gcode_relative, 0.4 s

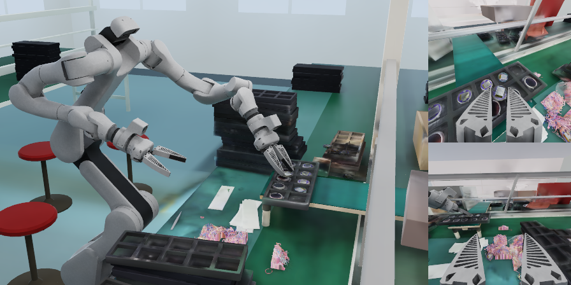R 345 -258 274, 94 -1 -35, -1 -100 -1, 119. L 681 4 202, 63 -35 -69, -48 -88 0, 41. Camera 974 -1609 903, -32 88 -34, 94 34 0

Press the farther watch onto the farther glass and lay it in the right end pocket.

T2 G91 G1 X26.1 Y-52.1 Z-1.6 A0.6 B0.9 C-3.1 S34.1
